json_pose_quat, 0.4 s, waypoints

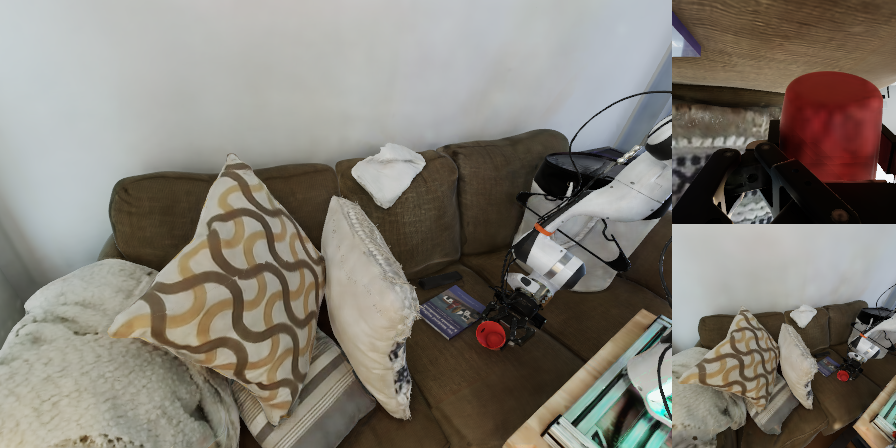R 313 -6 95, -7 87 -49, -100 -4 6, 66. Camera 63 743 873, 69 -47 -55, -52 -85 7
{"arm": {"position": [0.313, -0.006, 0.095], "rotation": [0.328, -0.612, 0.609, 0.382], "gripper": 0.066}}

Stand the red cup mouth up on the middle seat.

{"arm": {"position": [0.337, 0.002, 0.057], "rotation": [0.349, -0.626, 0.591, 0.370], "gripper": 0.025}}
